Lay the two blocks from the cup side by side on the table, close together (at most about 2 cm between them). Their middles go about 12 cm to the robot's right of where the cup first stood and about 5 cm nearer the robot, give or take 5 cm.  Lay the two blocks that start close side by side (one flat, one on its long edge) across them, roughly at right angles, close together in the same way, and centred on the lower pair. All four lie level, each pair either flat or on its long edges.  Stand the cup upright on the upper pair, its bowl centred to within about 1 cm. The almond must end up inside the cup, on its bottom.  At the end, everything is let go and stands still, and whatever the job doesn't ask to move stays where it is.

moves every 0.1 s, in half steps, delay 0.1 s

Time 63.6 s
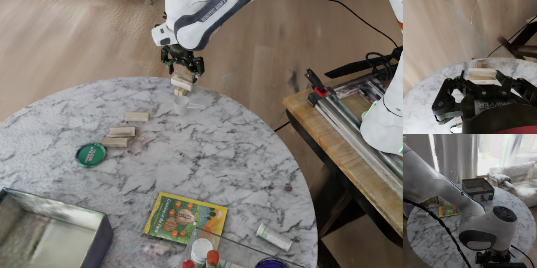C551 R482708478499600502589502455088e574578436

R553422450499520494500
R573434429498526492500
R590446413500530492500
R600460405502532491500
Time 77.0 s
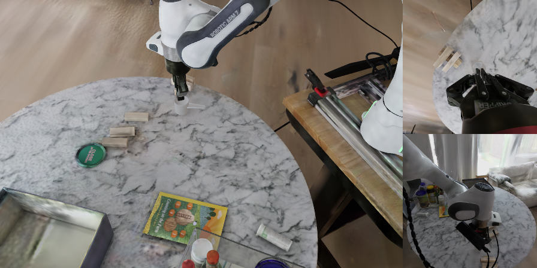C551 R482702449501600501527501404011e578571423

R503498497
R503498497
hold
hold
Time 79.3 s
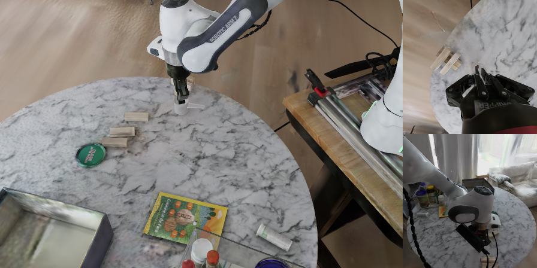C551 R482706449501600501527501404014e576573423

R507474496
R505466497
R503458497
R503460497
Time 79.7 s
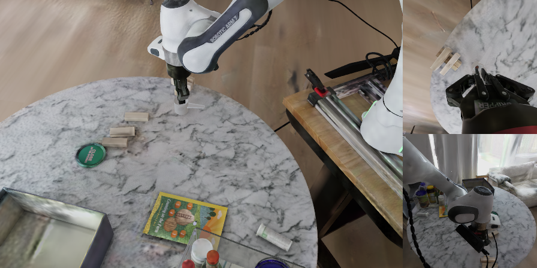C551 R482705449501600501527501404014e576573423

R504464499
R508470498500498498540
R510476498499500496540
R512478499499500496540
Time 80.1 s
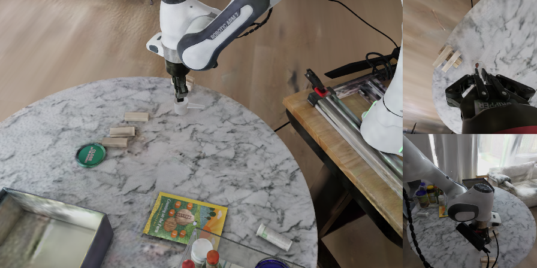C551 R481703449499600501527501404021e577572423

R512480499499500496540
R512480499499500496536
R512480499499500496527
R512480499499500496518
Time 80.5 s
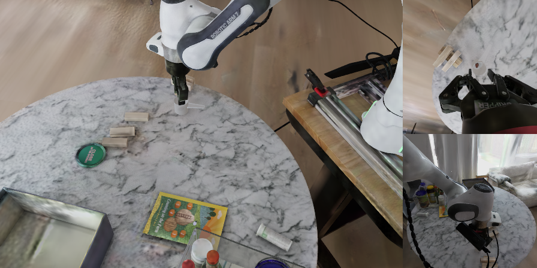C551 R481702449499600501527501404056e577571423

R508484500499500496510
R507490503
R505498503
R502504502
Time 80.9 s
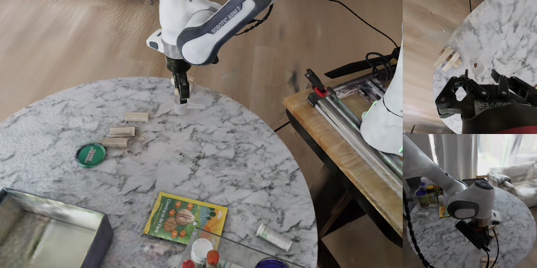C551 R482699449501600500527500404070e579570423

R500506502
R500506500
R498504500
R498504500
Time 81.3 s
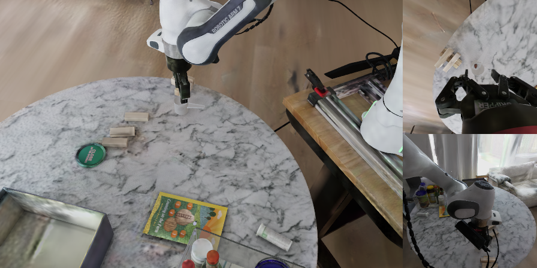C551 R483700449501600500527500404070e579570423

R498504498
R498504498
R498504498
R496504499
R494520501
R492538502
R492554502
R488564501
R485554499
R483538496
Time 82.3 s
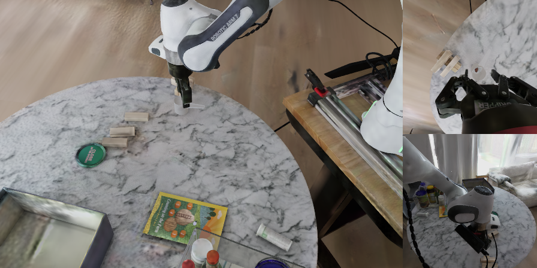C551 R484706450503600501527500404070e577572423

R480518494499500506500
R478506494497500507500
R478498494497500507460
R481498496497500507460
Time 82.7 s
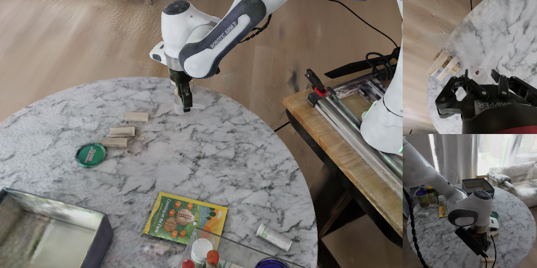C551 R485710450503600502528501404069e575574423

R481498496497500505460
R485500495497500505460
R487482497497500503460
R491464498498500502460
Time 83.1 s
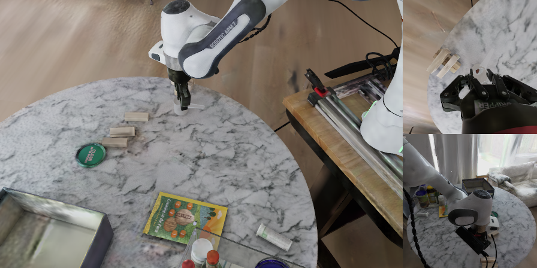C551 R483709449501600502528501404045e575574423

R496442501498502500460
R502420502498502498460
R511406514
R518398529
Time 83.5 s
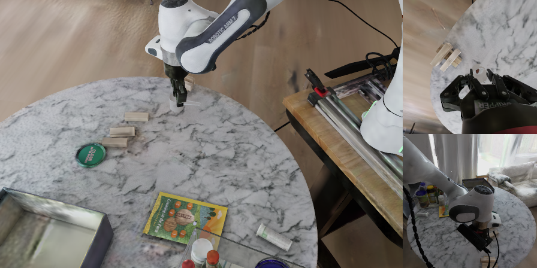C551 R480703449499600501528501404045e576573423

R522412553
R524430573
R525454587
R524474591501498494490
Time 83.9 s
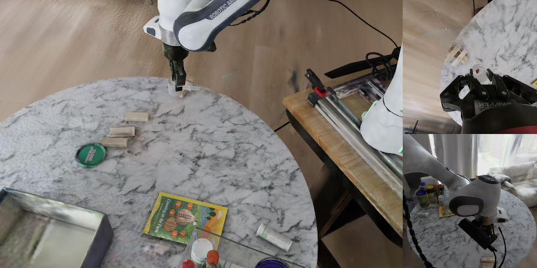C551 R479692455498600500527501404045e580569425

R521486569501498494490
R518494557501498494490
R512498548501500494490
R510502545501500494490
